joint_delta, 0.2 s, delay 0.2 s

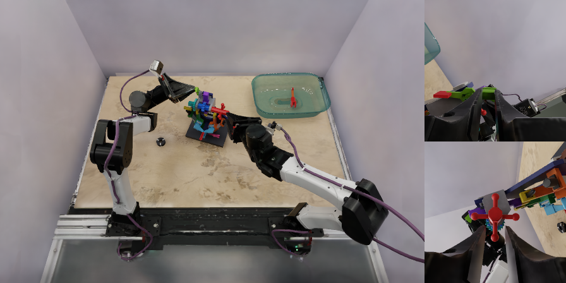R joints 45 70 43 11 29 106, 331 -53 249, 94 24 -26, -29 8 -95, 28. L joints -8 115 66 81 55 -98, 431 86 295, 37 -88 30, -41 14 90, 16. Camera -155 12 954, 48 0 -87, 0 -100 0

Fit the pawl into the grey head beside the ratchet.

R500500500500500500499 L502488465520502497498
